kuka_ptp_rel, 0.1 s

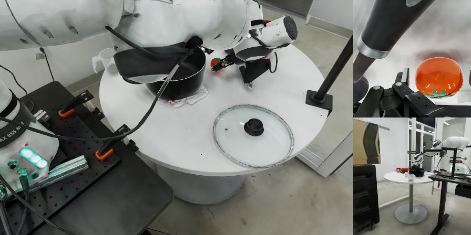R joints -43 87 47 -60 -10 123 -108, 715 -49 24, 6 68 -73, -100 9 1, 76. Camera 59 -467 582, 45 47 -76, 69 -72 -4

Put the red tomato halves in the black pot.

PTP_REL {A1 0.23, A2 0.20, A3 -0.05, A4 0.19, A5 -0.03, A6 0.11, A7 0.01}
GRIP(75.9)
